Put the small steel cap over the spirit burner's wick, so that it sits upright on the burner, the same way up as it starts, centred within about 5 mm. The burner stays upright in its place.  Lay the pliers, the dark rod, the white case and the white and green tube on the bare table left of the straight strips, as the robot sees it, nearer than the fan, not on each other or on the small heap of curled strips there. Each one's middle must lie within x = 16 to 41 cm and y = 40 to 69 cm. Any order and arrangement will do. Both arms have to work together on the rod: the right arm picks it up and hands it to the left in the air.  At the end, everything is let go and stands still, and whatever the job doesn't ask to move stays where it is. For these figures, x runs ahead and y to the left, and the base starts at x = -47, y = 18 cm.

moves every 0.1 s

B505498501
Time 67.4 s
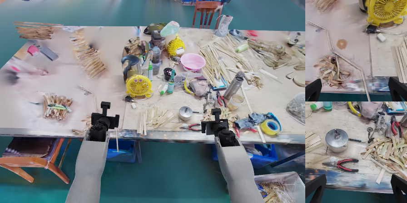C552 R585687356508563578599486501089e576653206 L440679362492559581599517497089e448653210 E500553

B510497500
B514495500
B518494500
B519493500
B519493501
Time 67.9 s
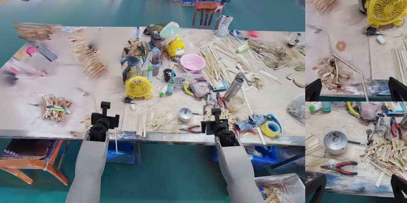C552 R586686360508563578599486501089e577652209 L441677366492559581599517498089e449651213 E500553

B519493500
B519493500
B519493500
B519493500
B519493500
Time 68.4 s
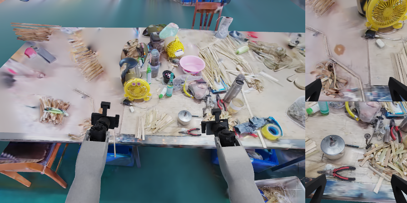C552 R585687362507563578599486502089e578653211 L440679366491559581599517498089e449653214 E500553

B519493500
B519493500
B519493500
B519493500
B519493500
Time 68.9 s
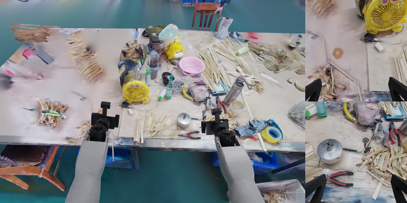C552 R584687362507563578599486502089e576653211 L439678367492559581599517498089e447652214 E500553

B519493500
B519493500
B519493500
B519493500
B519493500
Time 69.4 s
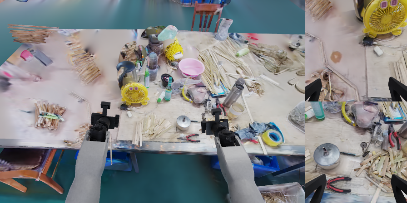C552 R587683360507563578599486502089e580649209 L442675365491559581599517498089e451649212 E500553

B519493500
B519493500
B519493500
B519494500
B519494500
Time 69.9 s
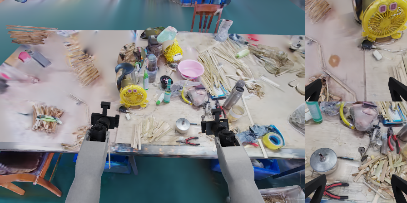C552 R587686359507563578599486502089e579652208 L442677364492559581599517498089e450651211 E500553

B519493500
B519493500
B519493500
B519493500
B519493500
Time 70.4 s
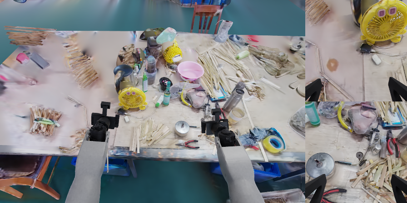C552 R586686359507563578599486503089e579652208 L440678363491559580599517499089e450652210 E500553

B519493500
B519493500
B520493500
B520493500
B520493500
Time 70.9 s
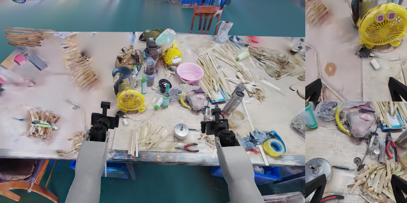C552 R585690359507563578599486502089e577656209 L440681364492559581599517498089e448656211 E500553

B519493500
B519493500
B519493500
B519493501
B519493500
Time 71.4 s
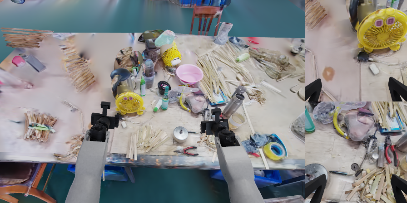C553 R587693357507563578599486502089e580659207 L442685361491559580599517499089e451659209 E500553

B519493500
B519493500
B519493500
B519493500
B519493500
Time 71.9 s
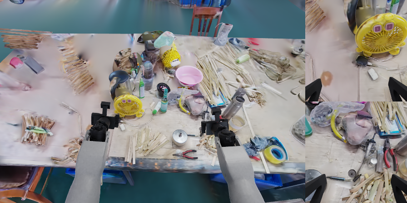C553 R584686355508563578599486501089e576652204 L439678360492559581599517498089e447652208 E500553

B519493500
B519493500
B519493500
B519493500
B519493500
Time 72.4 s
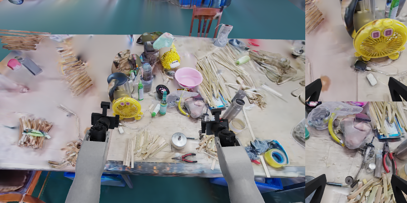C552 R586687359507563578599486502089e579653209 L441678364491559581599517498089e450652211 E500553

B519493500
B519493500
B519494500
B519494500
B519493500
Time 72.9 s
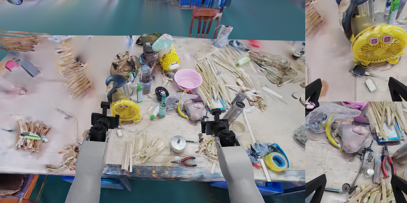C553 R583689357507563578599486502089e575655207 L438680363492559581599517498089e446655210 E500553

B519493500
B519493500
B519493500
B519493500
B519493500
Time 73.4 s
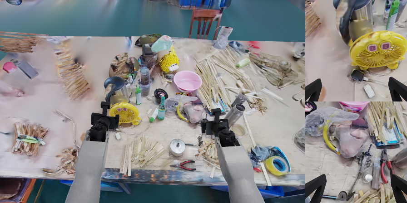C552 R588684357507563578599486502089e580650206 L443676362492559581599517498089e451650209 E500553

B519493500
B519493500
B519493500
B519493500
B519493500
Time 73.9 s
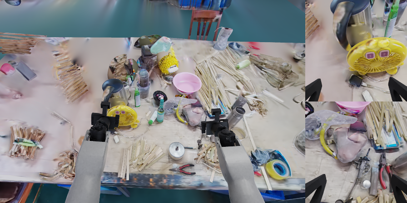C551 R586684364506563578599486503089e581650214 L441676367490559580599517499089e452650215 E500553

B520493500
B520493500
B519493500
B519493500
B519493500
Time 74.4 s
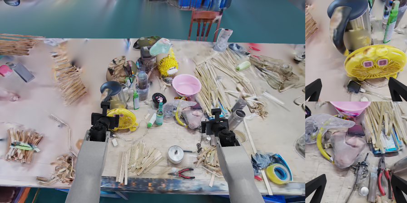C552 R585685361507563578599486502089e578651210 L440677365491559581599517498089e449651213 E500553

B519493500
B519493500
B519493500
B519493500
B519493500
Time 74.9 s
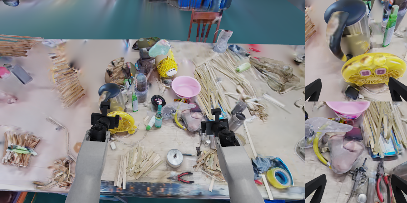C552 R588685364507563578599486502089e582651214 L443676369491559580599517499089e453650216 E500553

B519493500
B519493501
B519493500
B519493500
B519493500
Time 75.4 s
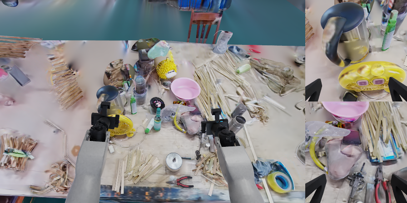C552 R586686359507563578599486502089e578652208 L441678363491559581599517498089e450652210 E500553

B519493500
B519493500
B519494500
B519494500
B519493500
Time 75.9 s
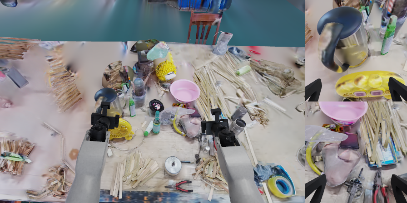C552 R586684361507563578599486502089e579650211 L441676366491559581599517498089e450650213 E500553

B519493500
B519493500
B520493500
B515495500
B510496500
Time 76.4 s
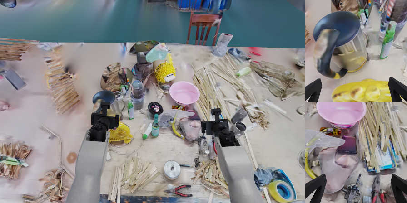C551 R583684362507563578599486502089e576650211 L438675367491559581599517498089e447649214 E500553

B505498500
hold
hold
hold
R494510486490495501460 L499506488496497498461
R489519472481490501460 L497512477491494495461
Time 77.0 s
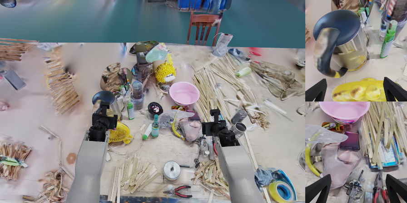C551 R581686358503570572599488508065e578649211 L437675364490561578599516500065e448649213 E500553

R492517472482490500466 L497517467488491493475
R499513478486493499486 L500521463487491492495
R495513478486493500500 L501520467488491493500
R491518474487491501500 L500516472490492494500
R495507485489495500500 L501507484494496496500
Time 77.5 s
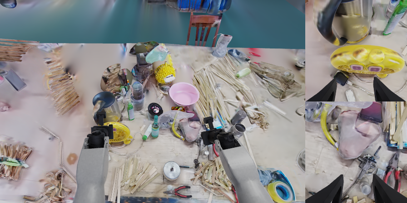C552 R577698344492584553597494525040e594647209 L438687348487576564599506512049e459650206 E500553

R496507479483493499500e646436552 L500509479492495495500e441494488
R500502486486494497500e635443555 L499506487495496497500e434500491
R497511472477488497500e640427575 L493515476490495497500e421497490
R495520457477475494500e638413577 L487530463485491496500e429493489
R494529445479463491500e631404579 L486542455481489494500e446493490
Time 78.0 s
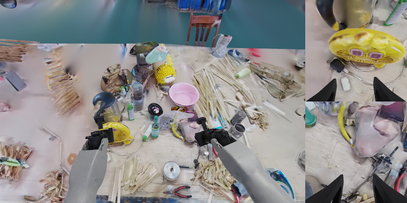C552 R567699343483587546593499537040e616639219 L438692341488583555598500521049e445649203 E500553

R498535437481454488500e620401580 L488556456480488493500e470497493
R502540430483446487500e606402580 L488565459481488494500e490500497
R503545425485439486500e590407577 L491563472485491495500
R503549421487434485500e572415575 L496554484489492496500
R504555420488429485500e556425574 L499546493491492496500
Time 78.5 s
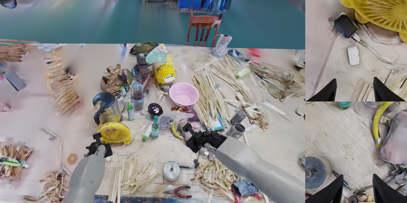C552 R554703335473590533572497569040e633626235 L433720325489595528593500537049e440648204 E500553

R505560420489424484500e540434573 L498539501492492496500e501504523
R508563425490420484500e526444573 L498532504493494496500e494502524
R510566431491416484500e512453574 L495527506494496498500
R516566441492419484500e502463569 L491521506496496500500
R521564451493423484500e493472563 L497517505497496499500
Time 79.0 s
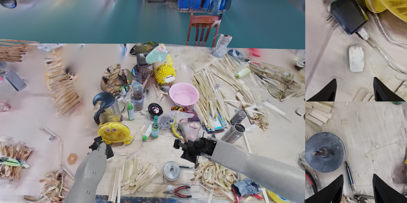C552 R546715322466593514526495596040e637617249 L432735326491598517589500546049e441648213 E500553

R526552462494436485500e493478551 L500509503e493501509
R527538474495452487500e494483540 L502504503e492501504
R524523487497469491500e496488527 L500501502
R515508503499486495500e498494515 L494500502
R504499510501497499500 L496500502
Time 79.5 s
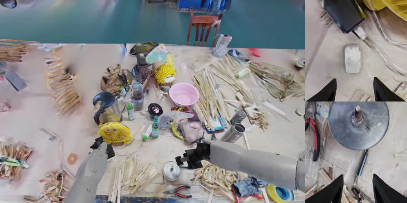C552 R553726313475597494477500597040e636611260 L434736326493598516588498547049e440648215 E500553

R500499505 L498500502
L499500502
R500502499
R501502499
R500502499
R500502499
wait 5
R498513507490498495493 L497513502
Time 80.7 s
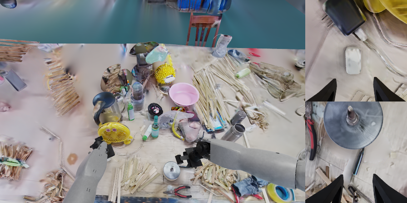C552 R553727313476597492476502597039e633612262 L433736327493598516588499547049e440648216 E500553

R495525516480495491493 L494524504499501501500
R488530521482496492500e440523534 L495527504
R481529522487496495500e439526526 L496523505
R485528510492498497500e454523512 L498517505e487497513
R491526499496499498500e471519501 L499512504e486497510
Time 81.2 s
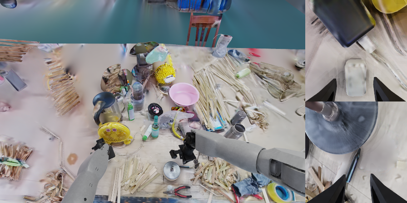C552 R550738319487595472473524593033e615619271 L432747328492598515589500547049e437647221 E500553

R496516492 L496506502
R500507495 L495501502
R503502501
R502499505 L502502500
R501499504 L502502500
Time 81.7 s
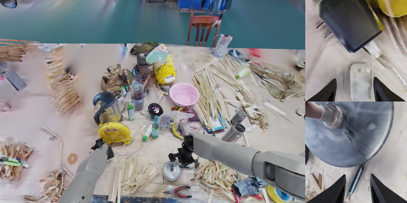C552 R549742316487594469473526593033e612622270 L429748328491598515588501547049e435646223 E500553

R501499504 L502502500
R501500503 L502501500
hold
hold
hold
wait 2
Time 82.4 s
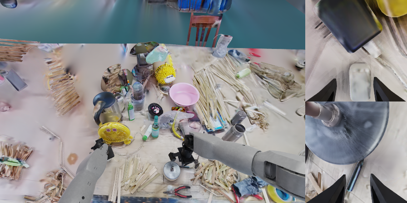C552 R549741317487594470473526593033e612622270 L430748328491598515588501547049e435646223 E500553

R500508499 L502501501500500500466
R500515498 L504501502500500500466
R499517497 L503502502500500500479
R495516493 L503501502500500500489
R495513494 L500487500500505500489e480496495
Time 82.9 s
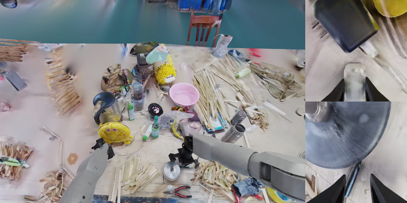C552 R550746317487594470473526593033e609623269 L431747329492598515589500546027e433646222 E500553

R497511496 L498473497500510500489e467493488
R498507497 L486473491501521500490
R499504497e499505495 L469483484501528503490
R499503498e500505495 L460494466499533503490e414461488
R499503497 L454497454498536503490e404448489
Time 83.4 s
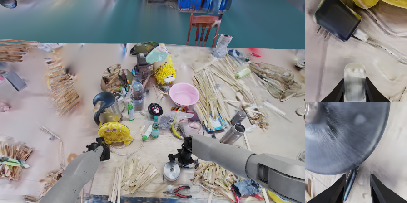C552 R549747317487595471473525593033e608625268 L429739325498598519599498516027e414639218 E500553

R499503495 L447498448499541502490e400436493
R499503497 L439500441499547502490e398427495
R499502498 L435507437499546502490e408428498
R499502498 L433512436498544503490e420433500
L437518441498536502490e439447500
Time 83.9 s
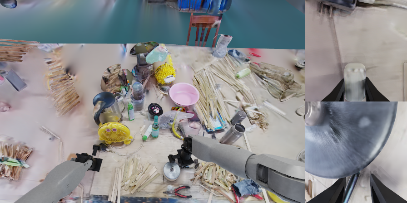C552 R549748316487595470473525593033e607625268 L420741313505598520598499479027e393625216 E500553

L443523447497526502490e458462499
L454522461497516502490e476478500
L468516485498505504490
L492506506
L510501509
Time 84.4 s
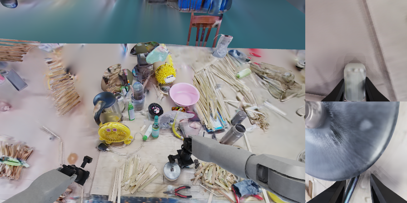C552 R549748316487595470473526593033e607625268 L405748301506599516592501462027e385617216 E500553

L507501503
L501501500
hold
hold
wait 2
R500504501500501500467 L499501500500500500518
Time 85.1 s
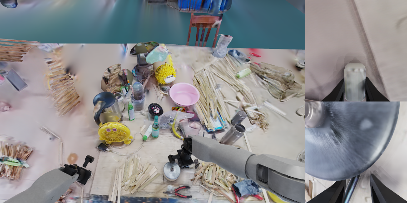C552 R549748316487595470473526593026e607625268 L407748301507598516592500461028e385617216 E500553

R500507500500500500467 L499500500500500500518
R500506500501500501481 L499489499500500500514
R500507503504500501500 L499479498
R502488509503501500500 L498468497503498496500
R504469515 L496463496505496493500
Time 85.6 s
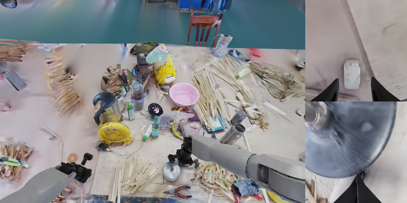C552 R549745316487594469473527592000e609624268 L408738302511597519593497463043e380612214 E500553

R504451524 L509464494506495489500
R502441538 L524468493507495487500
R491452532502514502500 L541475494507495485500
R482467518501527503500 L551482493507496485500
R477485498498533502500 L551485493507496486500
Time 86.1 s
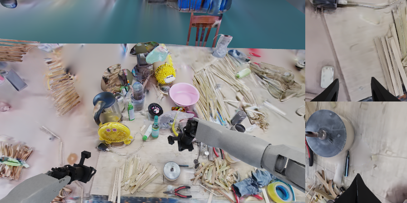C552 R544722330477594476497524597000e617618270 L423722302530589534593480469043e374605206 E500553

R476495483495534502500 L551484495507495486500
R472496484496535502500e499529460 L551482498507494485500
R470493487496535503500e493533456 L551482498507494485500e512515480
R470495488496535502500e486535454 L551483497508494485500e515517479
R467495486496534503500e495520470 L553484495507495485500
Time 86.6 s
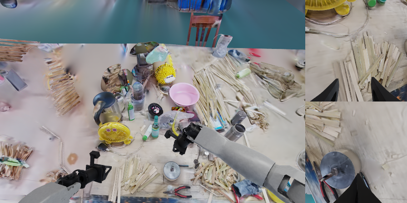C552 R533718327464593489547528584000e617628256 L447711304546573550589462474043e379610198 E500553

R464496485496536504500e501510483 L553486493506495485500
R465493490495537503500 L551483498507495486500
R457488501498539512500 L548486502507495486500
R447486503500540521500e485525461 L546489505507495486500e529527485
R432490500502543529500e476530454 L539497509507495487500e533530488
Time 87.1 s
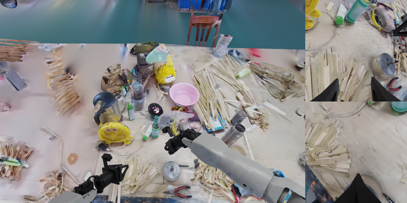C552 R519713330449585509573538557000e613634246 L470704306557554563580446474043e388619192 E500553

R425495494501541534500e467533449 L535504511506495487500
R434497498502535530500e459532451 L526510512505496489500
R444497503503529526500e455528457 L521511515504496491500
R457500501502521519500 L514508516504497494500
R469502499501514513500 L511507514503498495500
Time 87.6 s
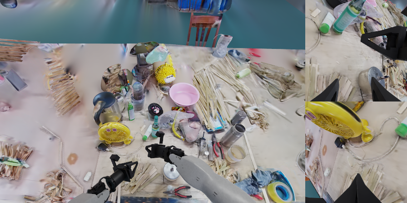C552 R492710330430558542570567525000e598645229 L481707311560539570572436474043e401629191 E500553

R485501500500506506500 L506504508502499497500
R497501503500503502500 L502503504
R502501503 L501502501
R502501502
R501502501
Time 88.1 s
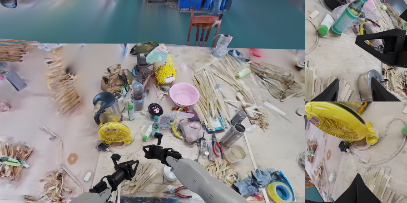C552 R490710330430555545569569522000e596646228 L481708312560538571571435474043e403631192 E500553

R501502501
R501502501
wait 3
R516503497503489495532
R532505493505478489532
R551508495508472484525
R559506502510472483506
R556505499509470484500
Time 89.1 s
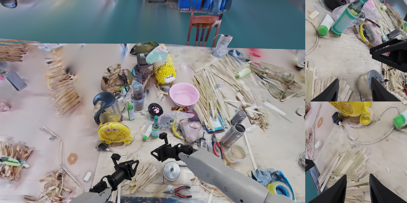C552 R506714325428566521564552556031e613637239 L481708312560538571571435474043e403631192 E500553

R552505496508470484500
R551505497508470484500
R552505500509470483500e527471530
R552505502509470483500
R551507501509471484500
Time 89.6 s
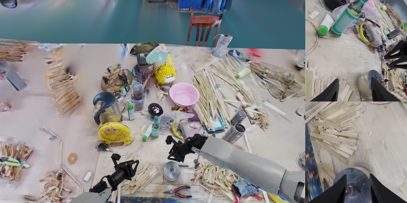C552 R529717320444583495533528590031e627623254 L481708312560538571571435474043e403631192 E500553

R551510500508471485500
R552511501508471485500
R545514503508471485500
R536517502508471485500
R519518502507475488500
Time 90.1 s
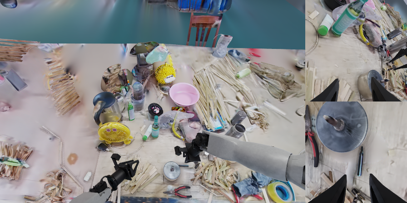C552 R552726318475596485489513599031e631612265 L481708312560538571571435474043e403631192 E500553

R505517500505479491500
R497510500503488495500e489508504
R496503500501496498500e495508497
R498502498
R502505493
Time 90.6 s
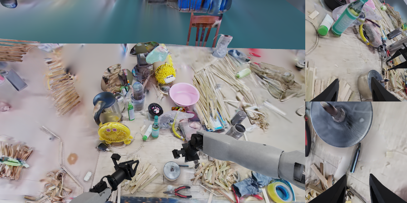C552 R552728320482597486476509597031e627613267 L481708312560538571571435474043e403631192 E500553

R502504495
R501503497
R501502498
R501502498
R501502499
hold
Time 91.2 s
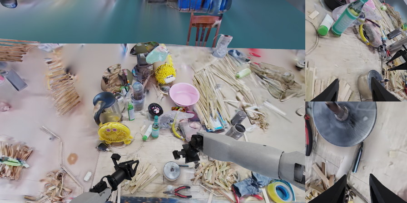C552 R552728319483597486476510596031e627614267 L481708312560538571571435474043e403631192 E500553

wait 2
R496514500498501502500
R493528499496503504500
R490538495496503503500
R486539492
R486533493
